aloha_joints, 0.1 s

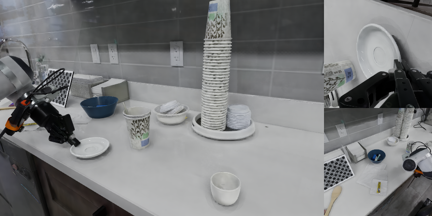R joints 29 13 -3 -140 -62 124 58, 448 46 25, 23 -70 -68, -22 64 -74, 4. Camera 138 -575 349, 74 59 -33, 60 -79 -5
[0.501, 0.230, -0.055, -2.452, -1.084, 2.170, 1.019, 0.05]

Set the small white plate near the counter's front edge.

[0.505, 0.242, -0.062, -2.436, -1.085, 2.180, 1.019, 0.00]
